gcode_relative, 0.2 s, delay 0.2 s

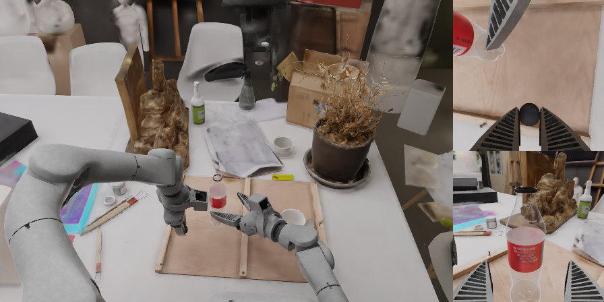R 669 62 129, 67 66 -32, 70 -71 1, 110. L 587 202 102, 21 -1 -98, -98 -4 -21, 29. Camera -173 28 1082, 76 3 -65, 4 -100 0

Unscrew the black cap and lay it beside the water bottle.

T1 G91 G1 X-26.6 Y-44.9 Z10.1 A0.0 B0.0 C0.0 S110.3
T2 G91 G1 X4.3 Y-36.5 Z-13.6 A0.0 B0.0 C0.0 S0.0
